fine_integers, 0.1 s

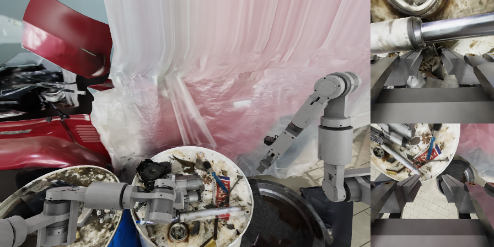R 557 -290 269, 15 16 -98, 71 -70 0, 41. L 519 56 23, 31 -3 -95, 1 100 -3, 38. Base. Camera 102 2 786, 82 1 -58, 1 -100 -1
55749,-28994,26853,-28056,-11697,-3041,4107,51896,5640,2284,5,28236,-446,3821,0,0,0

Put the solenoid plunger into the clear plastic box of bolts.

55756,-28984,26854,-28047,-11700,-3042,4040,51745,6746,2253,5,28236,-446,0,0,0,-2
